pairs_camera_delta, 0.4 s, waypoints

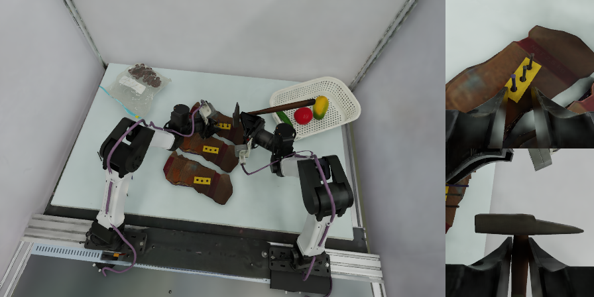R 73 -112 950, -81 -48 33, -5 -51 -86, 20. L -24 -95 1080, 85 -25 46, 45 79 -41, 30. Camera 955, 2 -46 -89

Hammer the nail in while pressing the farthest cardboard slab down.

R: position x=+0 y=+0 z=+0 grip=-20 | L: position x=-7 y=-14 z=-17 rotation rx=+3.3 ry=+0.9 rz=-1.7
